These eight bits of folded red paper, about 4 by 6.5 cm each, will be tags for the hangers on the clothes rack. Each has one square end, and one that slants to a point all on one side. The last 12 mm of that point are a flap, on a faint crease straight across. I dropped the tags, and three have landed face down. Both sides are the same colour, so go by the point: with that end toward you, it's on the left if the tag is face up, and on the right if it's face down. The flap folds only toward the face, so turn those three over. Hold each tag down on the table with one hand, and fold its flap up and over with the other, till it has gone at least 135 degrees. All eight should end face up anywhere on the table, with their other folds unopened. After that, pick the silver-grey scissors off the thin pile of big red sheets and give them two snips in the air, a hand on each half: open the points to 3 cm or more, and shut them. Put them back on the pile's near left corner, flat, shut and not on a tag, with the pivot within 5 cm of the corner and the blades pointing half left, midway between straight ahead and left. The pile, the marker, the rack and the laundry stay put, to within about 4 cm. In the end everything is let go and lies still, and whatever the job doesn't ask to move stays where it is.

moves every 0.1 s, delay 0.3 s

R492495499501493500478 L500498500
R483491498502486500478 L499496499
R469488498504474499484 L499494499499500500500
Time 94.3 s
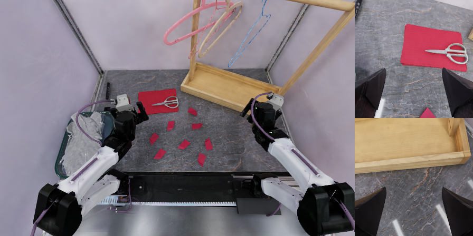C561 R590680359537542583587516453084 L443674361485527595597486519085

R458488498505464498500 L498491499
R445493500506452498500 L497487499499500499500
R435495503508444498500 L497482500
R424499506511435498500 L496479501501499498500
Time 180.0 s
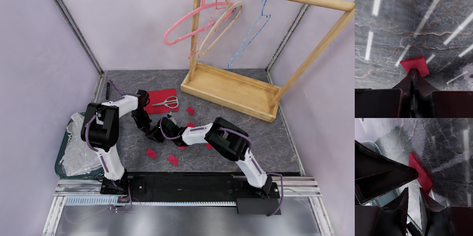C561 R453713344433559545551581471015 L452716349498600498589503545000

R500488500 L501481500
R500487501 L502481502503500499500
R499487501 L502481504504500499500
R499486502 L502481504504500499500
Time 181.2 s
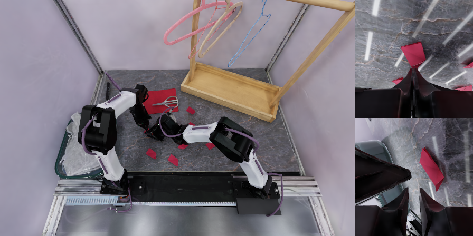C561 R453707344433559546551581472015 L452708349498600499589502545000

R499502499 L501503499
R499502499 L501503499
R500503499 L501503499
R500503499 L501503499
R500503499 L501503499
R500503499 L501503499
R513494492499503500512 L499496501500503500500
R525485485499507500512 L498489502499507500500
R531481482500512500531 L497487506500513500500
R528474484501516501523 L496486510500518500500
R509484496501517501525 L496497510500518500500
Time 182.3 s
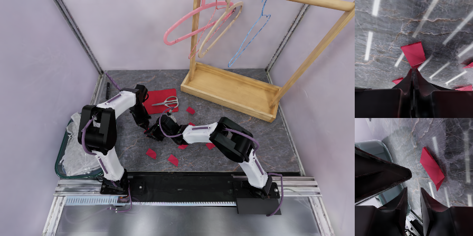C561 R454707343434559546552580471022 L452708349498600499589502545000

R499502505500517500510 L495508506498517500500
R499520510499513497507 L496514502498512500500
R499526513499509497500 L497514503499508500500
R502527511498506496500 L498511503500505500500
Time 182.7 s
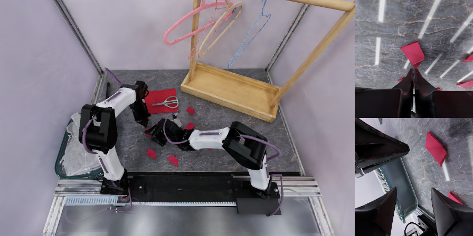C561 R458698338438556554546582466054 L452705352498600500595502532000

R502524509499504497500 L498511503
R501515507499503499500 L498509501
R502511507 L498508500
R502509506 L498506499
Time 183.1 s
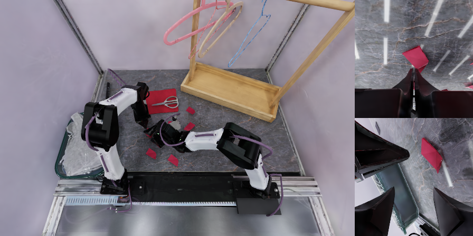C561 R457702340443558558544581462057 L451708352498600499597502525000

R502508506 L498505499
R502508506 L498505498
R502508506 L498505498
R501507505 L498505498
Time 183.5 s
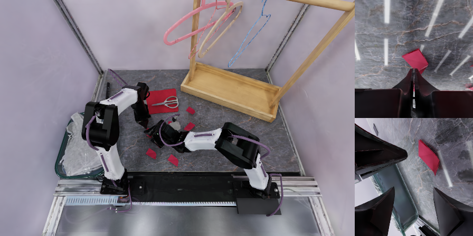C561 R457703340444559558544581461057 L451709353498600499597502524000

R500504503 L498503499
R499500502
R499497502
R499497502
hold
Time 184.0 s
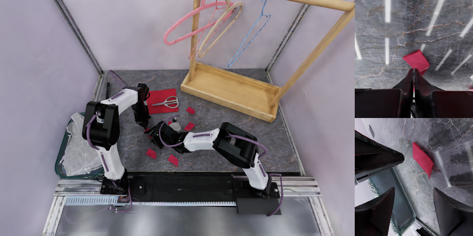C561 R457706341445560558545580461057 L451710352498600498597503523000

hold
hold
hold
hold
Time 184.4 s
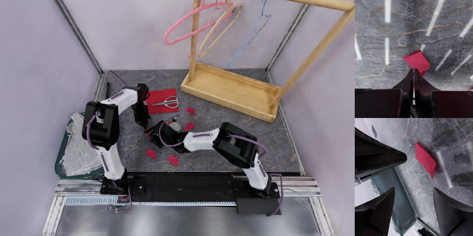C561 R457705341444559559544581461057 L451710352498600498597503523000

R501506503 L502503499
R500510505 L503507499
R500515505 L503510499
R499519503 L503511500
R498516500500499500493 L503512501
R496512500501498500493 L503513501
R496506500501498500482 L503512501
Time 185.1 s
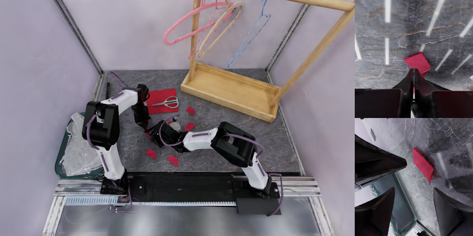C561 R457708343445559559544581460057 L450712352498600498597503523000

R496503500500498500487 L503512501
R497502500500498499479 L502511500
R498500500500498499487 L502511500
R499501499500498499491 L502508499
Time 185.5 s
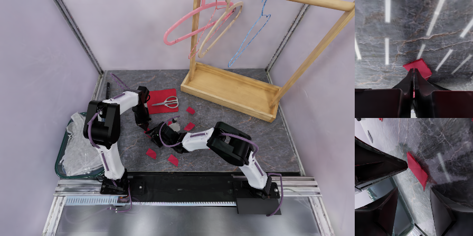C561 R456711343445558560543581460043 L450715352498600498597503523000

R498500498 L502507500
R498500498 L502506500
R499501497 L502506500
R499501497 L502506500
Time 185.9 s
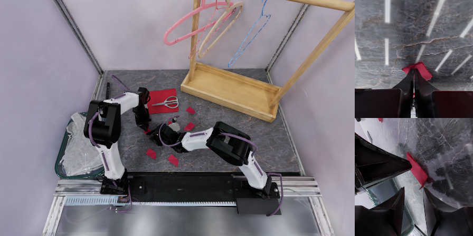C561 R456711344445558560543581460026 L450717352498600498597503523000

R500502497 L502506500
R500502497 L502506500
R500502497 L501505500
R500501498 L501505500
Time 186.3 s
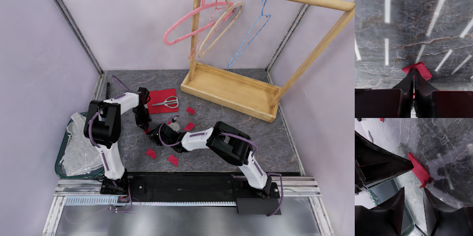C561 R456711344445558560543581461026 L450717352498600498597503523000

L501505500
L502505500
L502505500
L502505500
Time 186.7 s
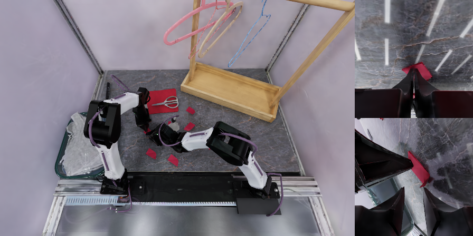C561 R455711344444558559544581461026 L450717352498600498597503523000

L501505500
R501501501 L501505500
R501502502 L501505500
R500502503 L502505500
R499502504 L502505500
R498504505500500499492 L501505500
R498506505500500499492 L501505500
R498508505500500499492 L501505500
R497508505 L501505500
R498509504 L502505500
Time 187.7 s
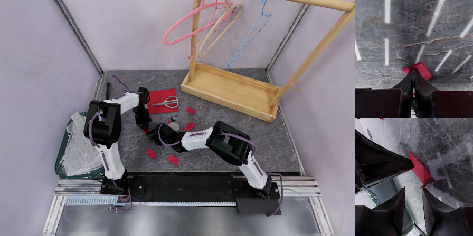C561 R455711344444559559544581461022 L450717352498600498597503523000

R499510504 L502505500
R500513503 L501505500
R502516502499501499500 L501505500
R502515502 L501505500
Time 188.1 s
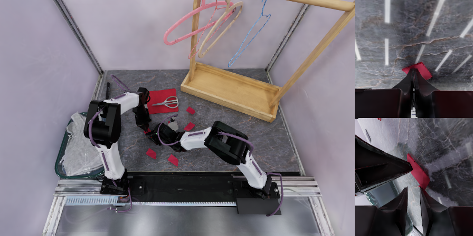C561 R454713345444559559545581461017 L450717352498600498597503523000

R502516502 L501505500
R502515502 L501505500
R502515502 L501505500
R499499504500501501500 L502505500
R496483505502501504500 L502505500
R497478504501501503500 L503490502501500499500
R499474504 L505474504503500498500
R500476503500501501500 L504470503502500499500
R502479502500501500500 L502468502501500500500
R501480502 L502469504
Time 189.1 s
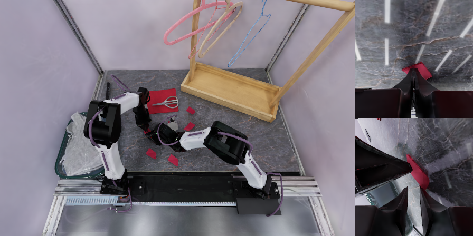C561 R454713345444559559545581462017 L450717352498600498597502523000

R501481502 L502472504
R500481503 L503476504503500500500
R499479504 L503477504504500500500
R499478504502501503500 L503478506504500499500
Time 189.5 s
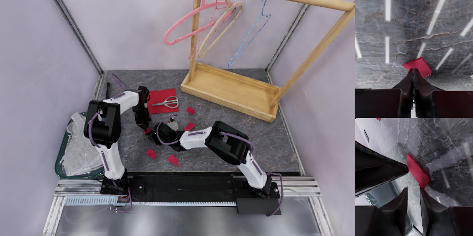C561 R454712345445560558546580461017 L450715351498600496597503523000

R498478504502501503500 L504478507505499499500
R498479504502501503500 L503480507504499499500
R499486503 L503487504503499499500
R500496502 L501495500
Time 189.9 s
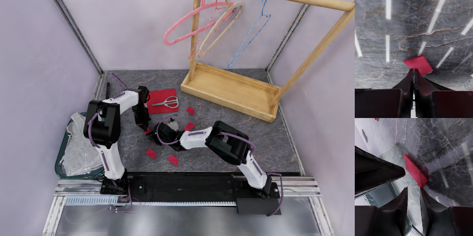C561 R455712344446561558547579460017 L450713351497600496597504523000

R502504501 L500502497
R502506500 L500504497
R502506500 L500504499
R501505500 L500504499
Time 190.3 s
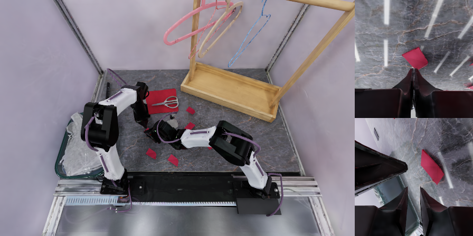C561 R454706345444558559544581462017 L451708353498600500597502524000

R501505500 L500504499
R501505500 L500504499
R501505500 L500503499
R501505500 L500503499
R501504500 L499503498
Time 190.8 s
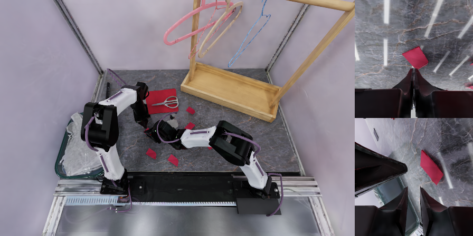C561 R454706345444558559544581462017 L451708353498600500597502524000

R505498488499499500506 L488497486499498499500
R510492477499499500506 L476490474500496497500
R519486456499498499520 L476484456501499493500
R525476440500497500516 L480475450505502489500
R525472428501495502527 L503480449507513487500
R524476426501495503517 L523490449506522485500
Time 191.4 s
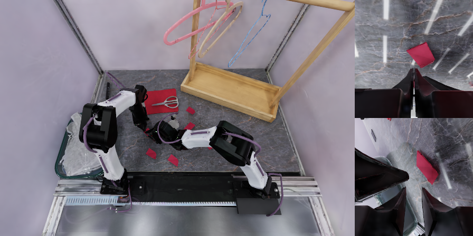C561 R456708344446560559546580461024 L448709347499600496596502527000

R522493442500498503516 L537505457504527487500
R518505456500500502505 L544514465503529488500
R508510478500501503500 L533515483503521491500
R502510492500502503500 L519513497504512493500
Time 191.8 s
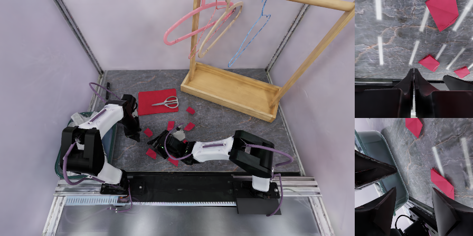C561 R464701322442560556549580465054 L447704329509600500598491520000

R496505501500502505500 L508509506505506495500
R495507502500501504500 L503508507504503497500
R498510501 L502506505503503498500
R499508500 L502504504502503498500
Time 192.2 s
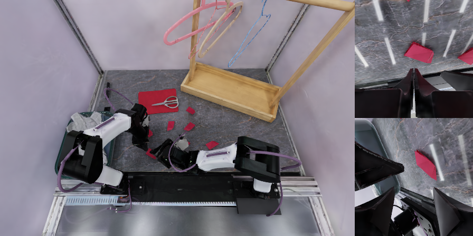C561 R467703314442560555549580465057 L456708321516599497599484500000

R499504499 L501503503501503498500
R500504498 L501503502500503498500
R500504498 L501503501
R500505498 L501503501
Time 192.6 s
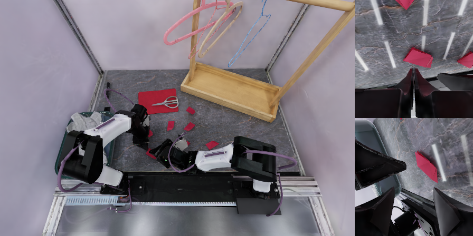C561 R466704315441559555548580465057 L456709322517599499599483499000

R501505498 L500502501
R502506498
R503504498
R502503498
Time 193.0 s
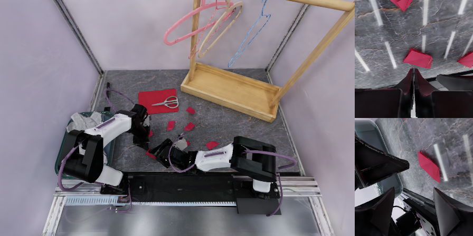C561 R465704315441558556546581465057 L456710323518598499598482497000

hold
hold
hold
R499505498 L499503500
